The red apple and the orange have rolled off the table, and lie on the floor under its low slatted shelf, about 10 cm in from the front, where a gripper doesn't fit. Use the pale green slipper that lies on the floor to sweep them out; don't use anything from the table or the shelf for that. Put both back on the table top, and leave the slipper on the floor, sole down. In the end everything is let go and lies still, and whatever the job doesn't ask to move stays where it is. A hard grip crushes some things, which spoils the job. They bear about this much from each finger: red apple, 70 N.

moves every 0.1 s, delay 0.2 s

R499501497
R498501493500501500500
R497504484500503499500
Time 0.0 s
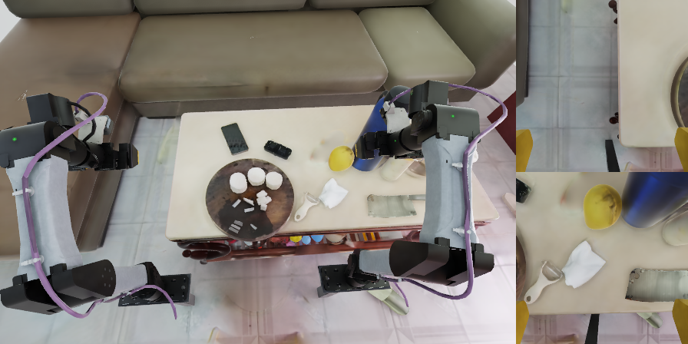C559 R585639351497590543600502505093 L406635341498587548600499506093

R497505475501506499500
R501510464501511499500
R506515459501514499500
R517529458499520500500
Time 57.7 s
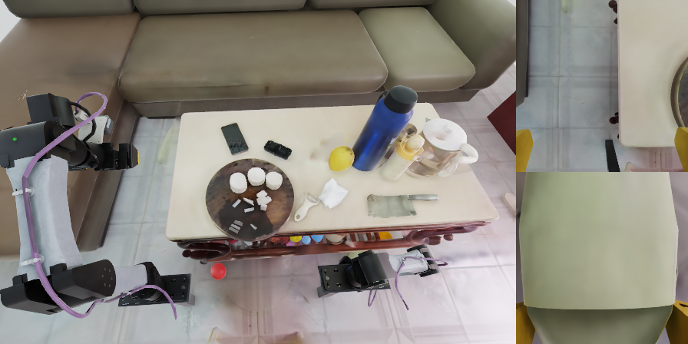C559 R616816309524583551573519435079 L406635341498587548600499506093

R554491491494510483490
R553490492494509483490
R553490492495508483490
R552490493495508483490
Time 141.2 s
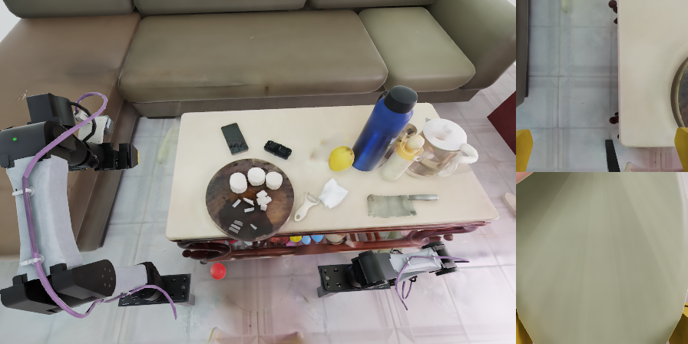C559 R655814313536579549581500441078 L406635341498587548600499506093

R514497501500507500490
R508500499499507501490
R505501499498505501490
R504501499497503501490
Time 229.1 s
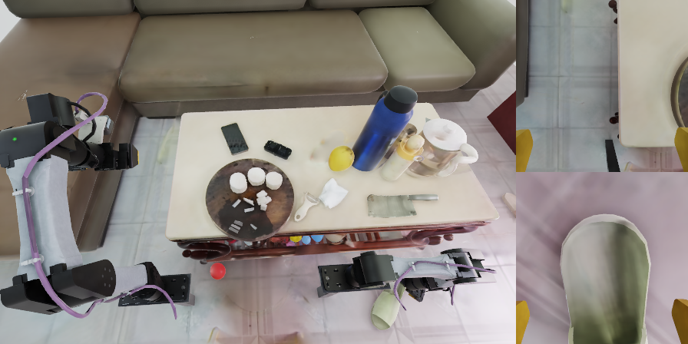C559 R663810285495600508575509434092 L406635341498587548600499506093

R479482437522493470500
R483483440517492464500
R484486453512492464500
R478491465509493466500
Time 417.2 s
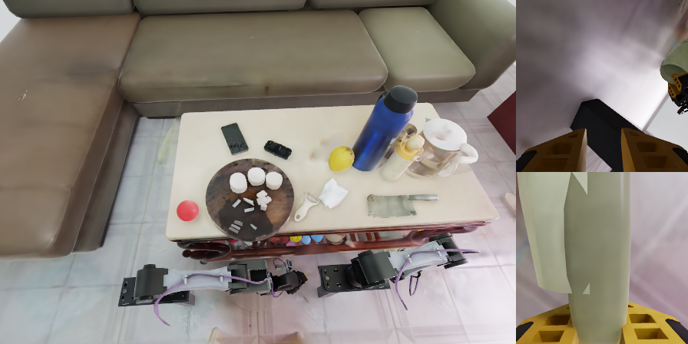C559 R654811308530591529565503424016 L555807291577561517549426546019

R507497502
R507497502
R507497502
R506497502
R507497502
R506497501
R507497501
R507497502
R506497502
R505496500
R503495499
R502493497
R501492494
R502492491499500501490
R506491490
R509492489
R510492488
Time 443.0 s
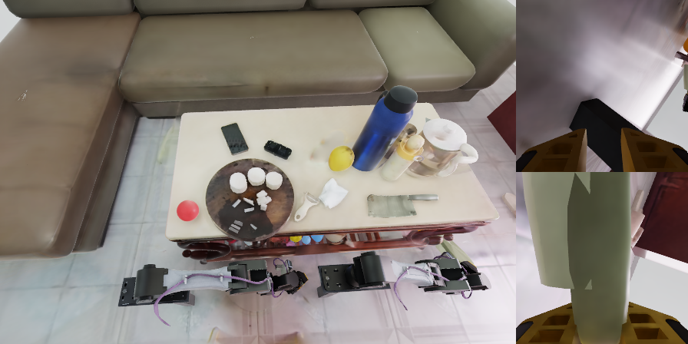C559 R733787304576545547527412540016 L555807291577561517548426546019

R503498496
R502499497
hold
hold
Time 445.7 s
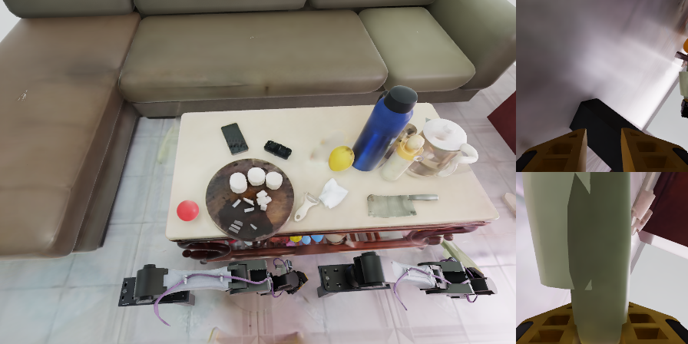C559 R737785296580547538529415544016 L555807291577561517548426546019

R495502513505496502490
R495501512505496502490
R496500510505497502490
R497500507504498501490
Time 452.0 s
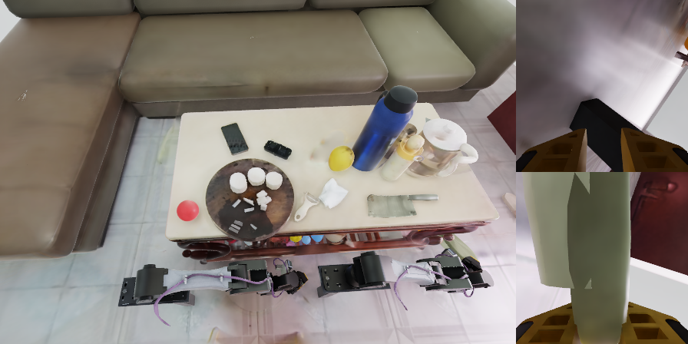C559 R735781309575537554519409537016 L555807291577561517548426546019

R498503501
hold
hold
R501500501
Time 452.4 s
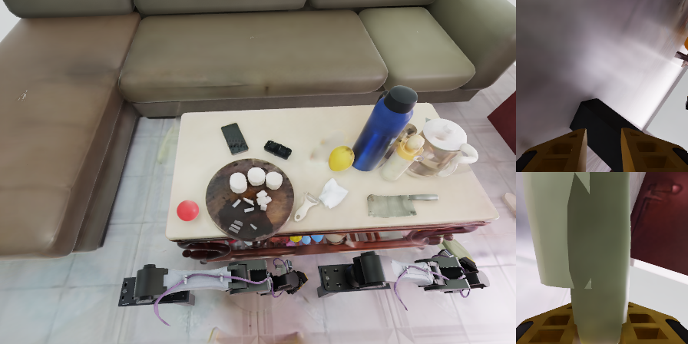C559 R732784309574539554521409537016 L555807291577561517548426546019

R501500500499500501490
R502500500499500502490
R502501499
R503501499499500504490
R503501499499500504490
R504500499499500504490
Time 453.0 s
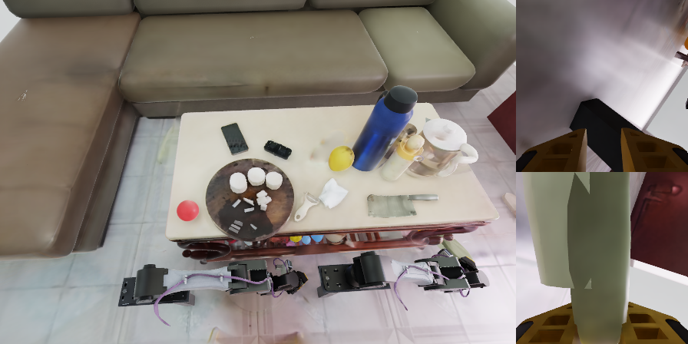C559 R732784309574539555521410537016 L555807291577561517548426546019

R506497500499499504490
R507496500500499503490
R505497500500499503490
R501502500500499504490
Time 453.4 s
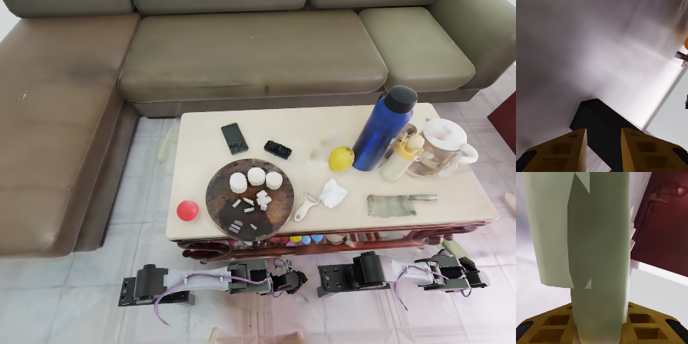C559 R733785309573542555523410538016 L555807291577561517548426546019

R495509500500499507490
R496509500500499507490
R498505500500499505490
R500501500500499504490
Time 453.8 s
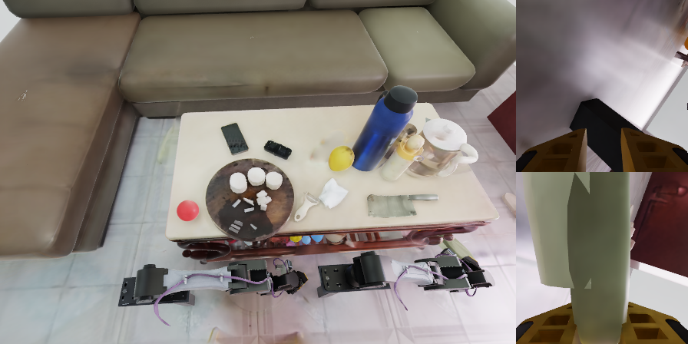C559 R734783309572543555524411538016 L555807291577561517548426546019

R500501500500499503490
R500501500500499504490
R502498500500499503490
hold
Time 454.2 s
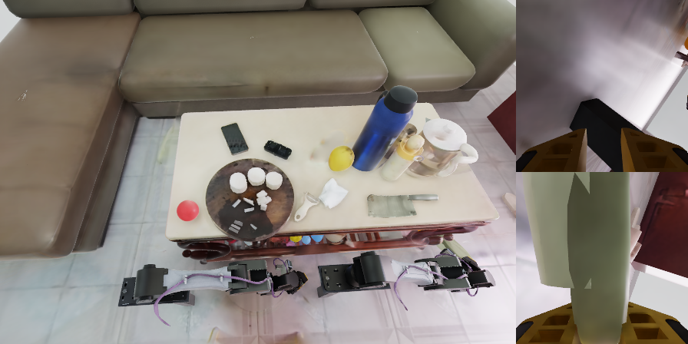C559 R733785309569547555528412539016 L555807291577561517548426546019

R500501499500499503490
hold
hold
R497504499
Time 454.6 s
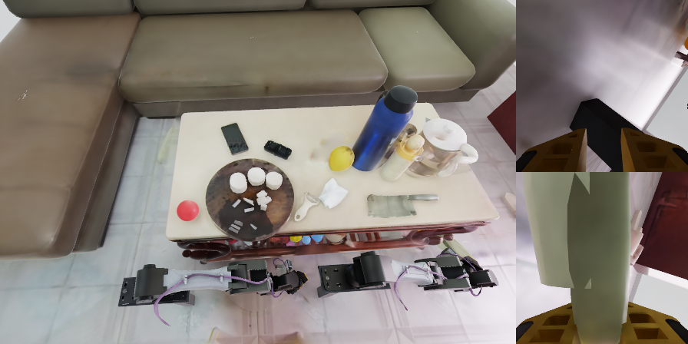C559 R734784310568548556530413539016 L555807291577561517548426546019

R496505499
R497505499
R497505499
R498503500
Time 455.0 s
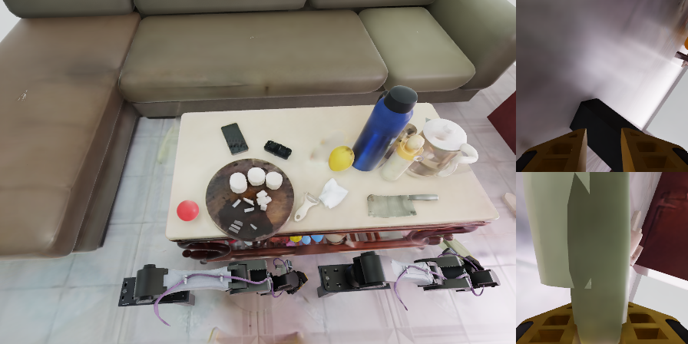C559 R734783310567548556530413540016 L555807291577561517548426546019

R499502500
hold
hold
hold
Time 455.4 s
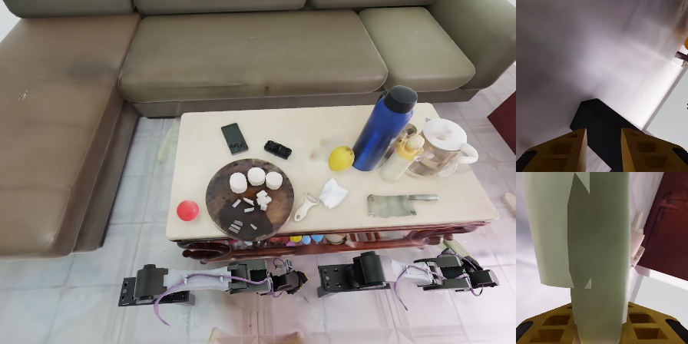C559 R734784310567549556530413540016 L555807291577561517548426546019

hold
R501498500
R502497500
R502497500
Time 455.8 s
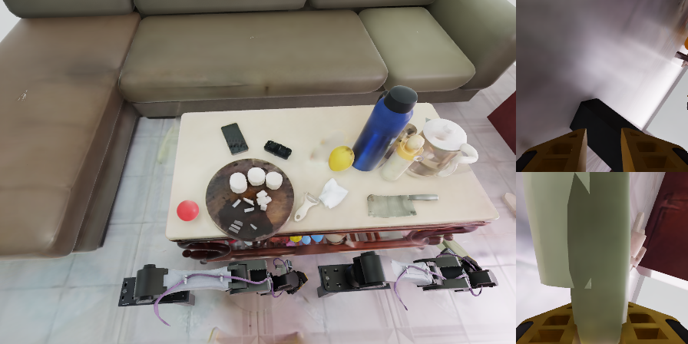C559 R733785310566550556531414540016 L555807291577561517548426546019

R502497500500500498490
R501497500
R501497500500500497490
R500498500500500496490
R499498500499501495490
R499499500499501495490
R500499499499502496490
R505496497497503497490
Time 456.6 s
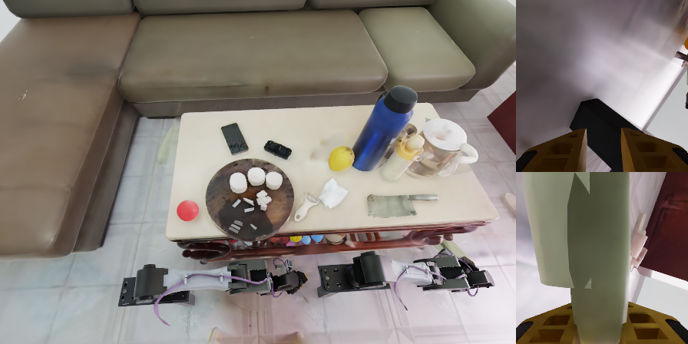C559 R731788310567549556531413539016 L555807291577561517548426546019

R503500496496504498490
R503504495495505499490
R502506495495506501490
R502508494494506502490
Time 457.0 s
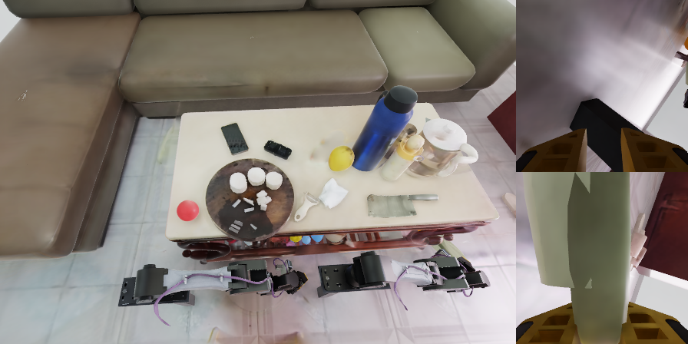C559 R730789310568548556530413539016 L555807291577561517548426546019

R501507495494506502490
R501507495495505502490
R501507494495505502490
R502506494494504501490
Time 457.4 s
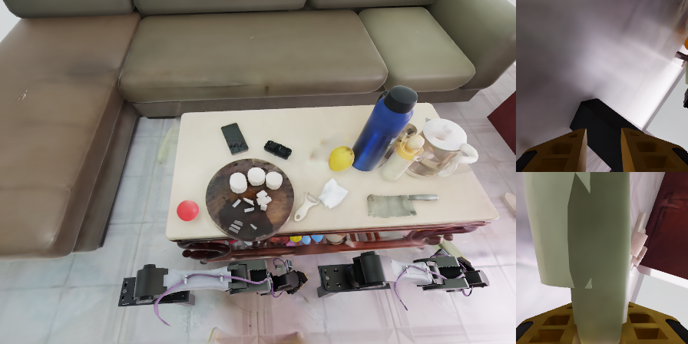C559 R730789310568548555530413539016 L555807291577561517548426546019

R502505495495504501490
R502506495495504502490
R502505494495504502490
R501505494495504501490
R501505494495503501490
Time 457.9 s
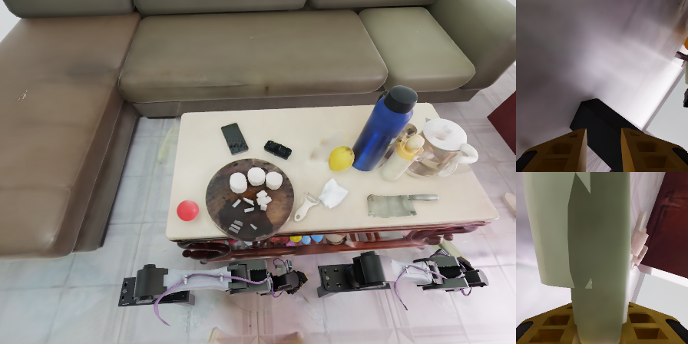C559 R730789310568548555530413539016 L555807291577561517548426546019

R501505493496503501490
R500505493496502501490
R499504494497502501490
R499504495497501501490
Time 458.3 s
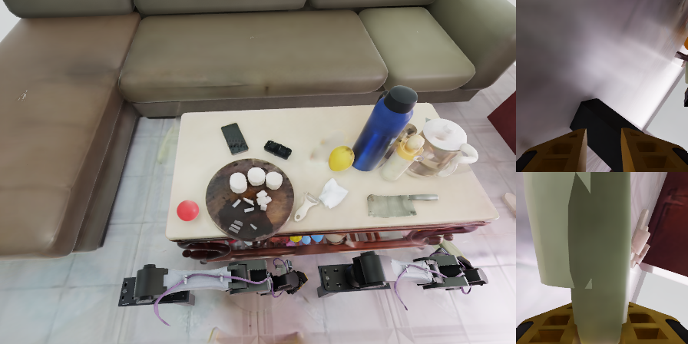C559 R730789311569549553531414539016 L555807291577561517548426546019

R499504496
R498505496
R498504497
R498504497
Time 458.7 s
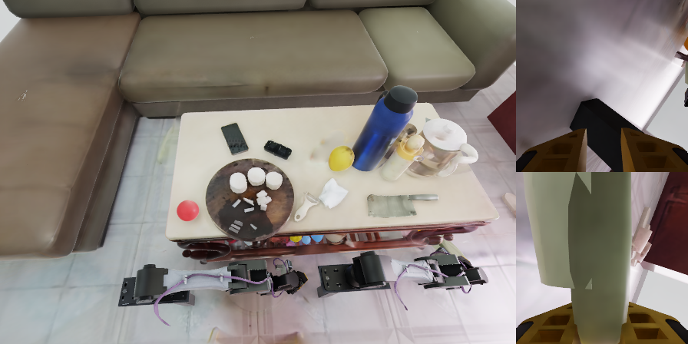C559 R730789310570550551532414540016 L555807291577561517548426546019

R498504497
R498503498
R498503498
R499503498
R499502498
R499502498
R498503499
R498502499
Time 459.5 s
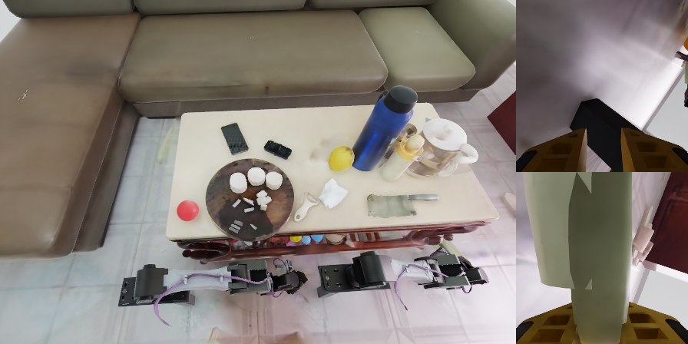C559 R731790310570551551533415540016 L555807291577561517548426546019

R498502499
R498502499
R498502499
R498502499
R499502497498500499490
R500502495498501499490
R503501490497503498490
R505499486497504498490
R506498484496505497490
R508497483496505497490
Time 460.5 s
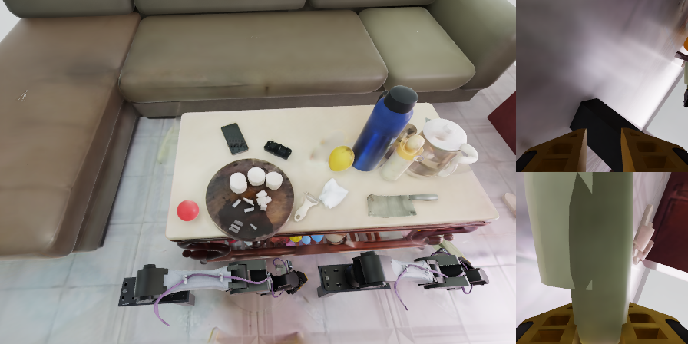C559 R731790309570551550533415540016 L555807291577561517548426546019

R509494487497504496490
R510490491497502496490
R510483496501499495490
R511477502504496494490
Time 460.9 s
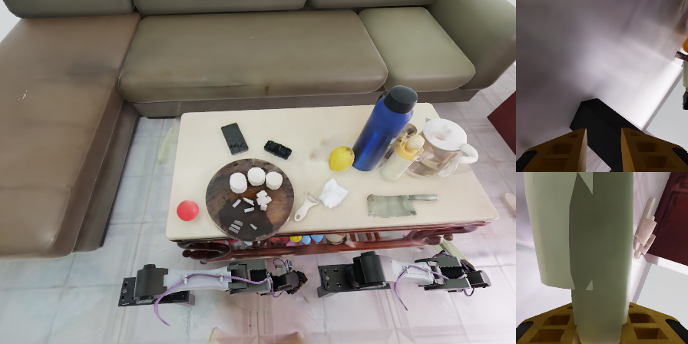C559 R732789306571551548534415540016 L555807291577561517548426546019

R511477505506497494490
R510478507507498495490
R510478509507498495490
R510479510508498495490
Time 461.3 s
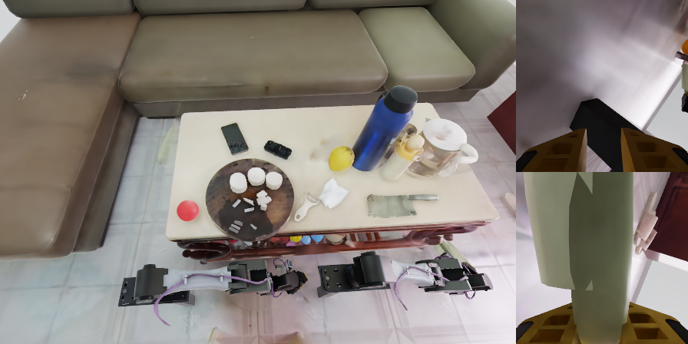C559 R733789303572551546534415541016 L555807291577561517548426546019

R509479511508498496490
R509479511508498496490
R507481511509498497490
R508482510509499497490
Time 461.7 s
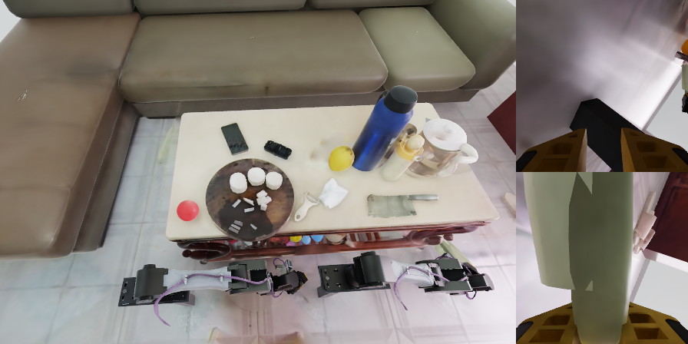C559 R733788303573551546533415542016 L555807291577561517548426546019

R508482510509499497490
R507483509509500498490
R504487508510501500490
R503490507510502501490
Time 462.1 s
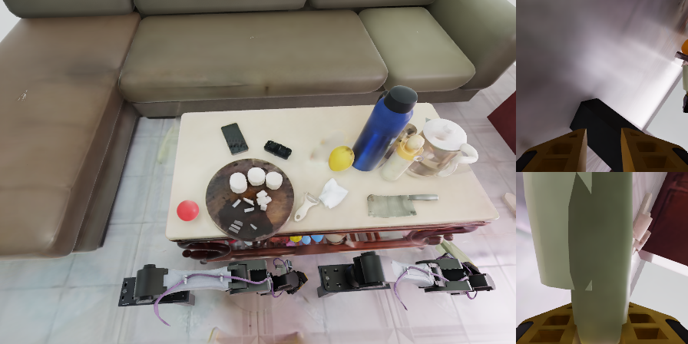C559 R734787303573549547529415543016 L555807291577561517548426546019

R503491506509502501490
R502493505508503502490
R502495504507503502490
R501497503506502503490
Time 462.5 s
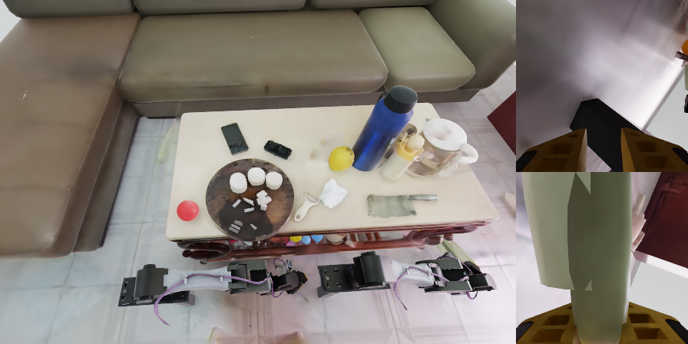C559 R735785304574547549527413541016 L555807291577561517548426546019

R503495501504502502490
R503495501503501501490
R503496501
R503496500
